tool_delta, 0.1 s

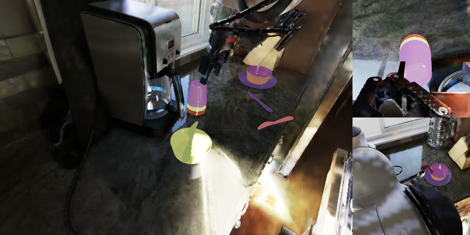R 116 271 570, -14 98 11, -60 0 -80, 80. Camera 430, 1 61 79, 100 -2 0

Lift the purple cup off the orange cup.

R461480519498501487501
